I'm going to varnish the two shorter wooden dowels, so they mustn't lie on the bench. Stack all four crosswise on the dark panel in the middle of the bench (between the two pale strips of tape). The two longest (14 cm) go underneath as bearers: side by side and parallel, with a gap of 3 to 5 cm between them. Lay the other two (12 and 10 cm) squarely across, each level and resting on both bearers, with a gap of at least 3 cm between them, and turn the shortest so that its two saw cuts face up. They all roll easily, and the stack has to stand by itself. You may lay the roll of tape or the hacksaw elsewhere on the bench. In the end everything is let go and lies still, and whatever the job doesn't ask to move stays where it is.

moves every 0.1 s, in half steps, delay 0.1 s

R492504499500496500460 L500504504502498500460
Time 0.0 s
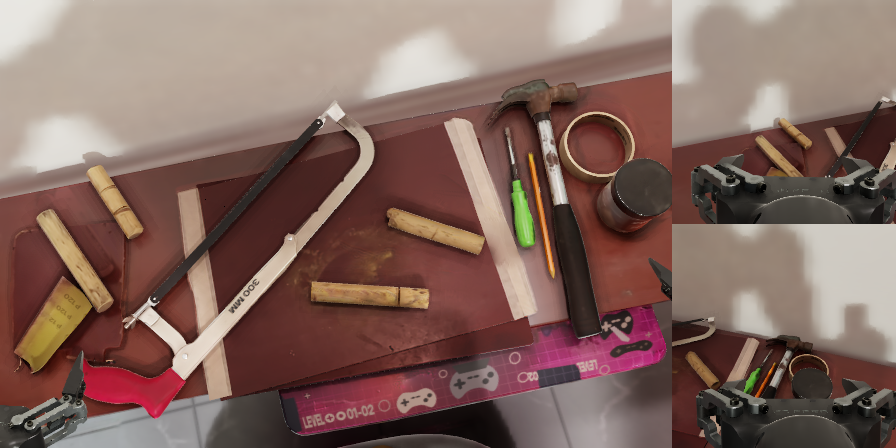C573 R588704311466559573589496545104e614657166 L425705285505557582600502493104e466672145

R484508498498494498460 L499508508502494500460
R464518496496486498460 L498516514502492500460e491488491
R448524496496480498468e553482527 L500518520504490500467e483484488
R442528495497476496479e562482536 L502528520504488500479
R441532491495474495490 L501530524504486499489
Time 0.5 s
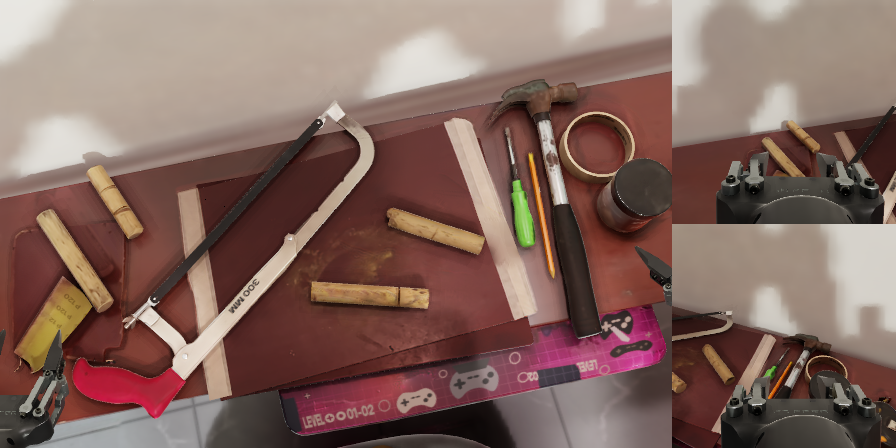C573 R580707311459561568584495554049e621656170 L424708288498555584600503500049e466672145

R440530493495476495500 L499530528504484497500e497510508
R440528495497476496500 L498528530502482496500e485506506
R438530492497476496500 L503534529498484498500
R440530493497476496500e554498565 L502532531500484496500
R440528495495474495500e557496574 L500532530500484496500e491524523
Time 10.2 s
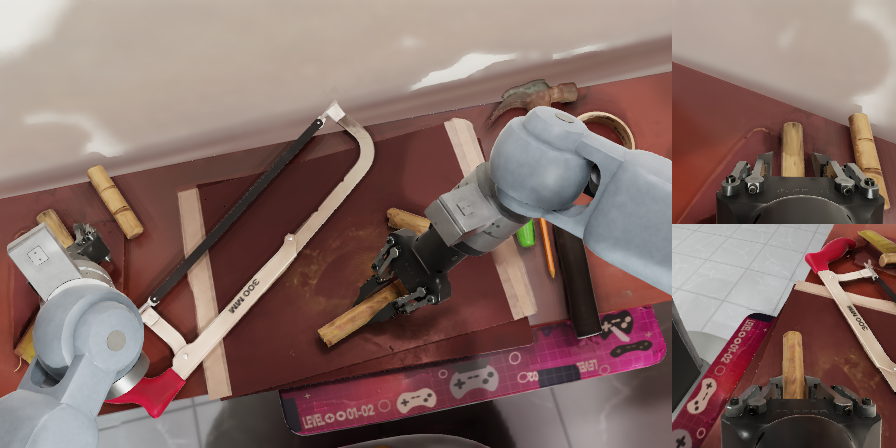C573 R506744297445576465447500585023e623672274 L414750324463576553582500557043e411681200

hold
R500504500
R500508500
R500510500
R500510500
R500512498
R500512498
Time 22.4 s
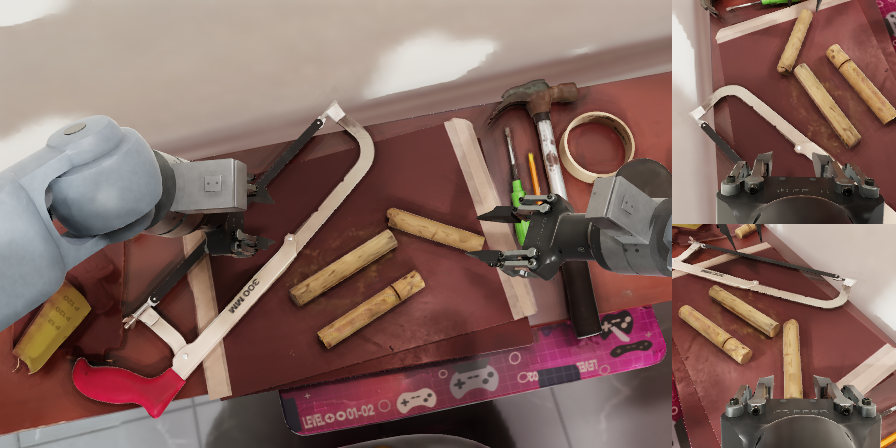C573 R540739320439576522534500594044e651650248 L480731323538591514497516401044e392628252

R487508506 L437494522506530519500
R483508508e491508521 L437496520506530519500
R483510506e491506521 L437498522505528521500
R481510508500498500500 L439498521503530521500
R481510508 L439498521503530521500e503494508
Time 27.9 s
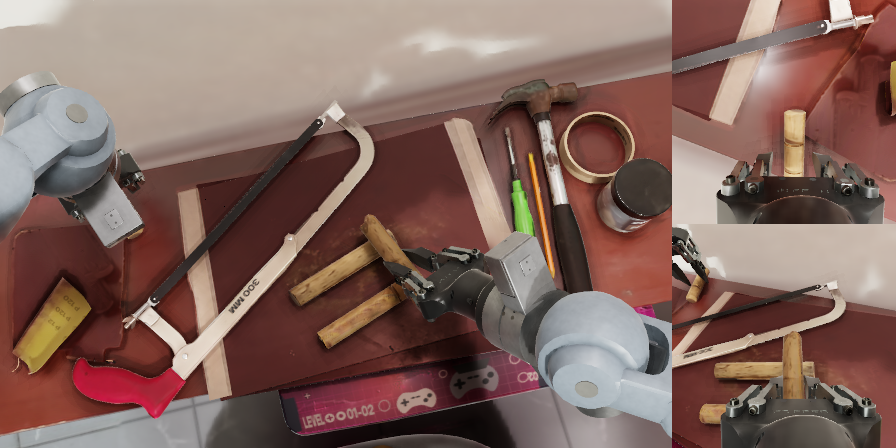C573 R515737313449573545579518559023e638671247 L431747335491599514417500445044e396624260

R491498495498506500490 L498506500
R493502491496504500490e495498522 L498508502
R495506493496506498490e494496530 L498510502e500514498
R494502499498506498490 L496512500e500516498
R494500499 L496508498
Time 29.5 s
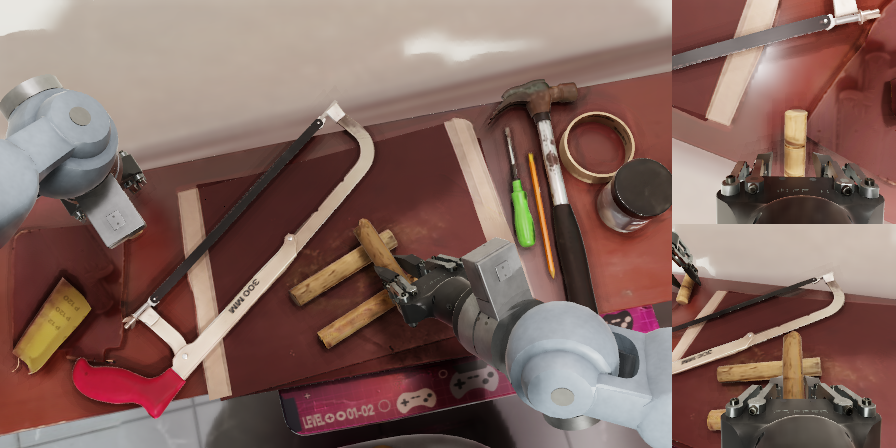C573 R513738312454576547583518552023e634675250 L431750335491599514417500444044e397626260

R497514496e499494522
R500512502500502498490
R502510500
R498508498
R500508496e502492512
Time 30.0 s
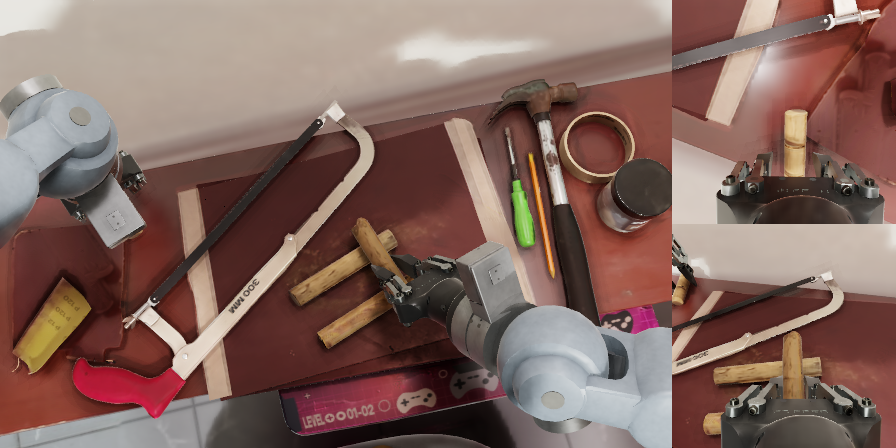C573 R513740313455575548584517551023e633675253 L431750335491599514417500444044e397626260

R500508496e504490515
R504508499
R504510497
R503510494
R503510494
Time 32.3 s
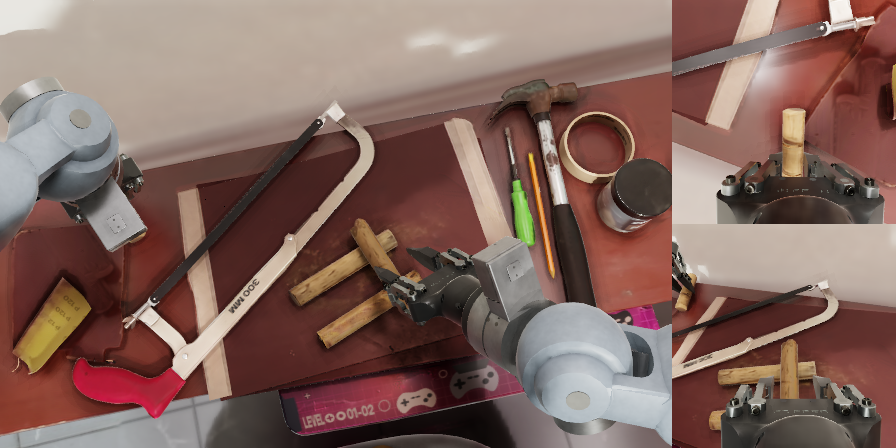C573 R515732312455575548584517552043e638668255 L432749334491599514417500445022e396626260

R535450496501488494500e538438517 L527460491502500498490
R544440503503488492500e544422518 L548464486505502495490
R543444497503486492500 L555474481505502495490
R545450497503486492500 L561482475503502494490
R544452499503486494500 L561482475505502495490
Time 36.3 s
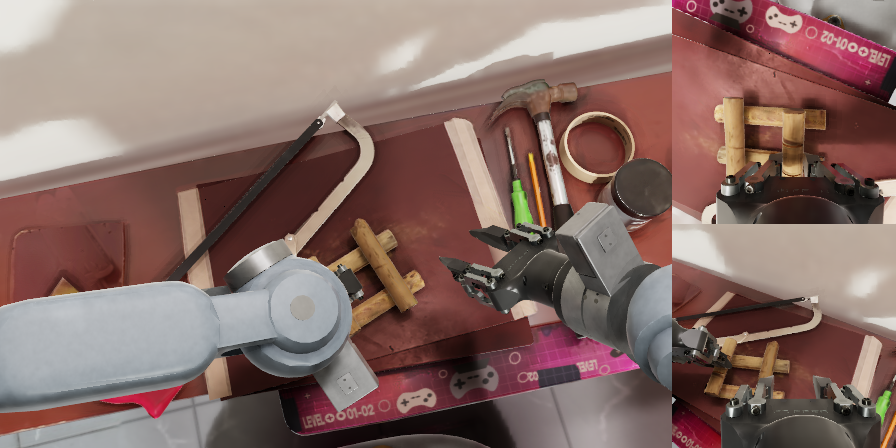C573 R531714310454579542575509566043e652636260 L498738302510596525416522450022e405643266

hold
L500504500
L502508498
L502512496500498498490
L505512495
L500512496
L500512496e499520490
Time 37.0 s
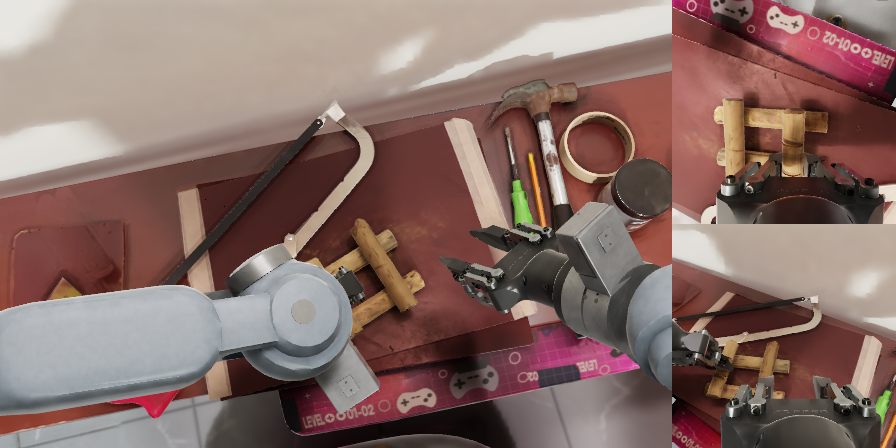C573 R531714310454579542575509566043e652636260 L498740302510596526417522449022e405644265

L502512496e499522488
L501510494
L498508500
L498508498
L498508498
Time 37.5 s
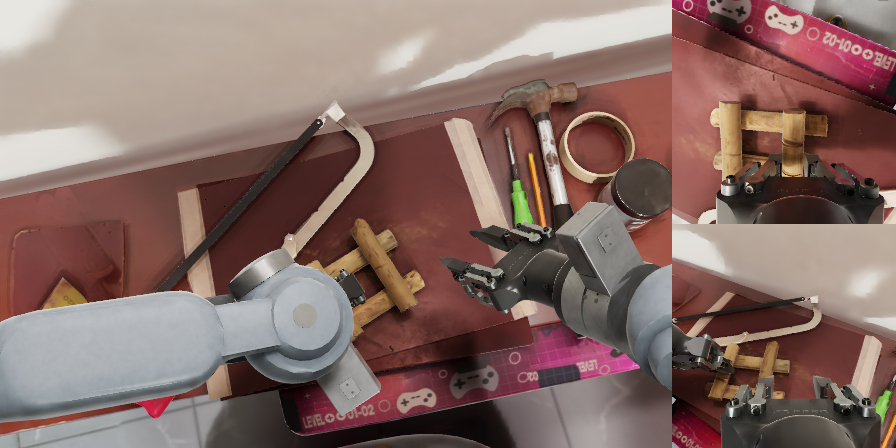C573 R531714310454579542575509566043e652636260 L499742302510596526417523449022e405647264

L499508496
L499510496
L500500500
L500500500
hold
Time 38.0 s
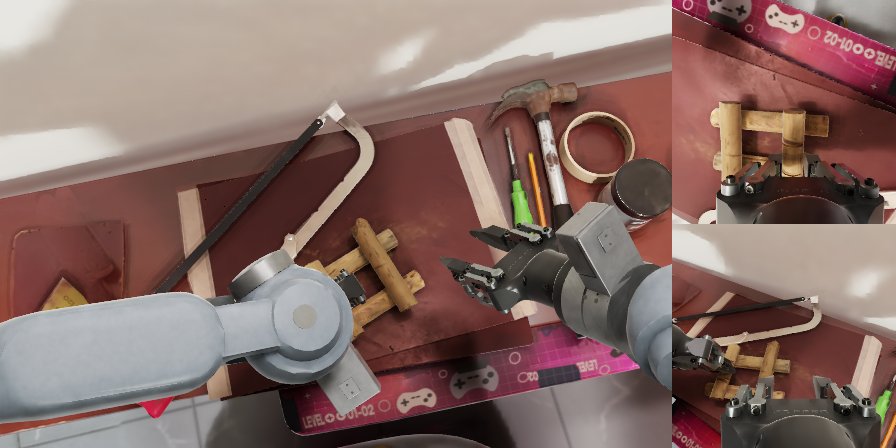C573 R531714310454579542575509566043e652636260 L499742302510596526417523449022e405647264

hold
hold
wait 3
L500502498502500500523
L500500500502500500523
L500500498500500500518
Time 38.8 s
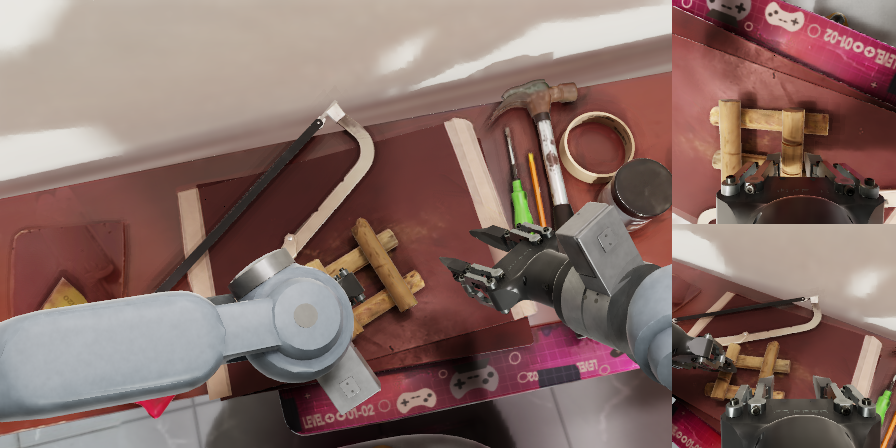C573 R531714310454579542575509566043e652636260 L498742302510596526417523449032e405647264

L502500500500500500505
hold
hold
hold
L496486498
L495472495
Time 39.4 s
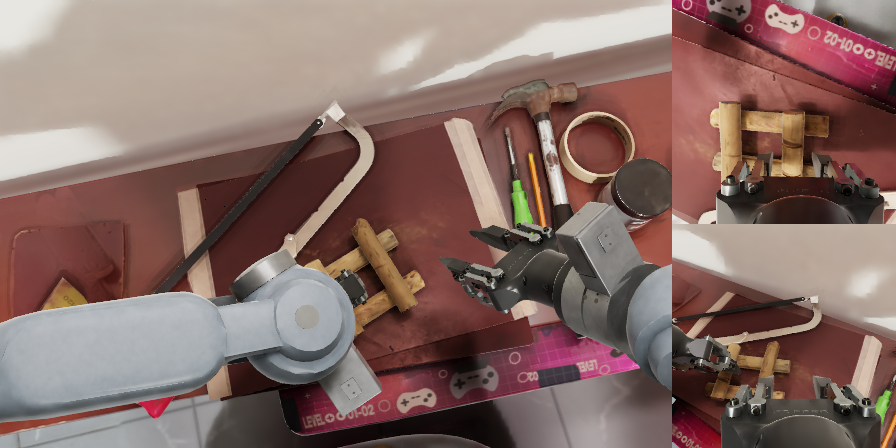C573 R531714310454579542575509566043e652636260 L499742302510596526417523449043e405647264

L489446491
L484430486
L476430481e465470470
L473438474e464472463
L468446468
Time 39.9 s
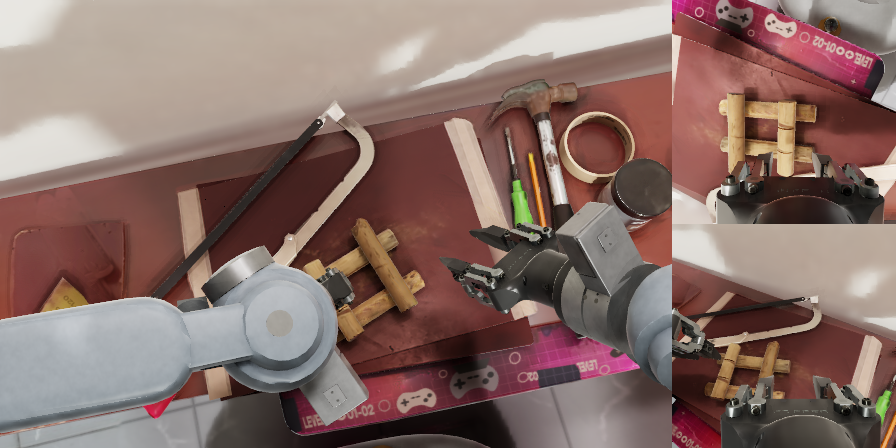C573 R531714310454579542575509566043e652636260 L494728299510596526417522449043e400640260

L467450470
L465454470
L467456470
L475468477
L484480484e483470476
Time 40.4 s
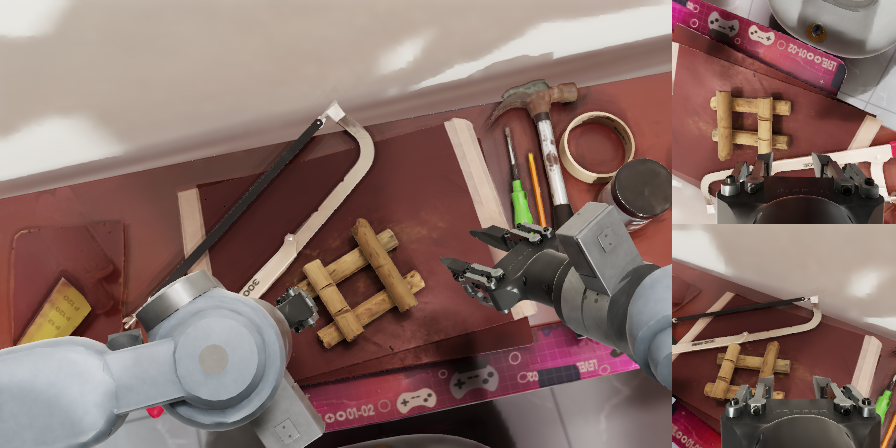C573 R531714310454579542575509566043e652636260 L485716291510596526417523449043e392633250

L493490493e491478491
L496496500
hold
hold
hold
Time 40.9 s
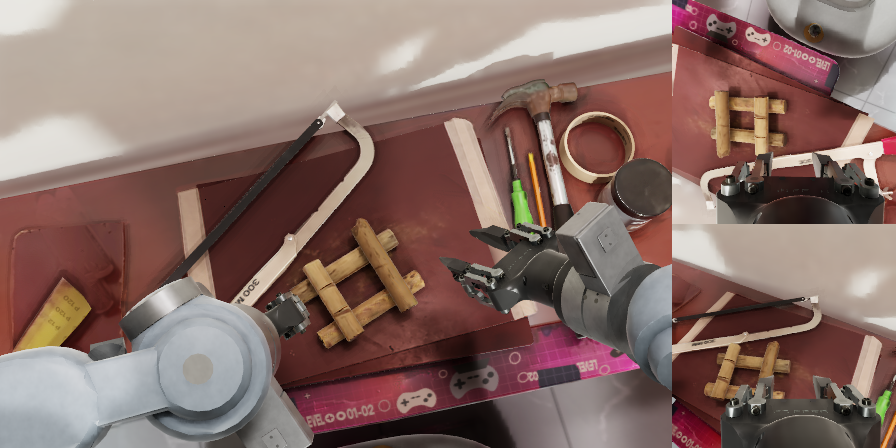C573 R531714310454579542575509566043e652636260 L484714290510596527417523449043e390630247

hold
hold
hold
hold
hold
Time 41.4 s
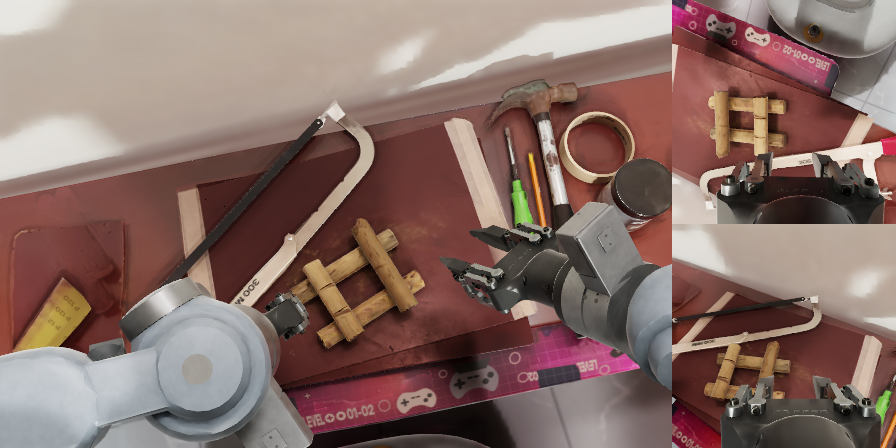C573 R531714310454579542575509566043e652636260 L484715290510596526417523449043e390630247

hold
hold
hold
hold
hold
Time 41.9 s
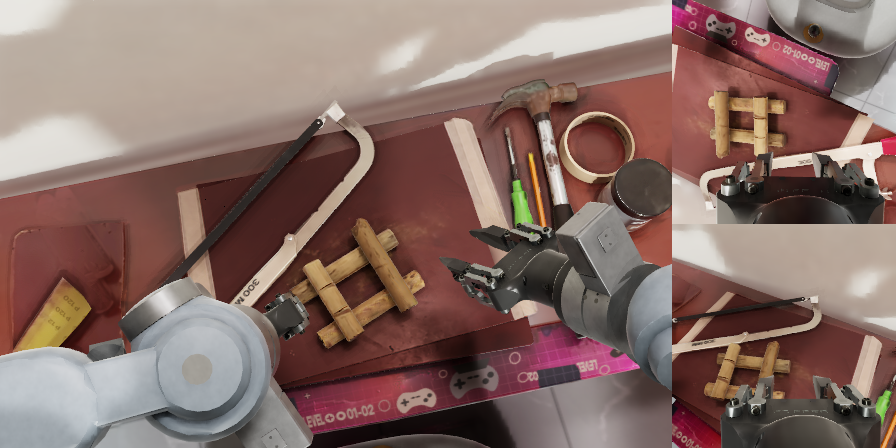C573 R531714310454579542575509566043e652636260 L484715290510596526417523449043e390630247

done
